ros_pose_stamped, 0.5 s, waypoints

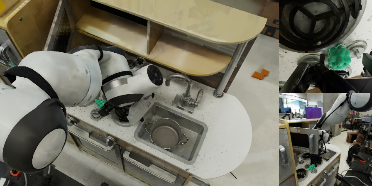R 637 83 31, -16 53 -84, -97 6 22, 65. Camera 282 -281 950, 45 26 -86, 50 -87 0
pose: {position: {x: 0.6371, y: 0.0826, z: 0.0307}, orientation: {x: -0.635, y: 0.717, z: 0.260, w: 0.120}}
gripper: {position: 0.0655}

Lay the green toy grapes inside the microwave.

pose: {position: {x: 0.6442, y: 0.0836, z: 0.0245}, orientation: {x: -0.627, y: 0.728, z: 0.247, w: 0.124}}
gripper: {position: 0.0127}
